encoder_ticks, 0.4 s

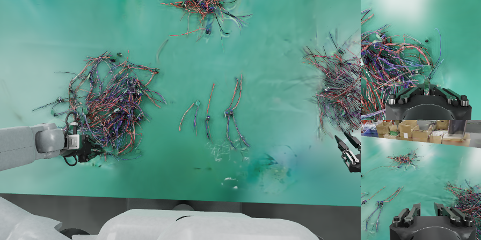R joints 69 -66 -91 115 23 -26 -60, 300 -454 271, 76 30 -57, 36 -93 -2, 30. L joints -40 -26 135 -105 -36 4 14, 252 302 55, 2 -35 -94, -100 -9 1, 11. Camera 145 17 1244, 19 1 -98, 4 -100 0
2828,1296,1011,3361,2311,1753,1361,30,1587,1747,3585,853,1640,2093,2202,11

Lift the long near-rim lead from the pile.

2828,1296,1011,3361,2311,1753,1361,30,1298,1850,3726,744,1689,2159,2329,0
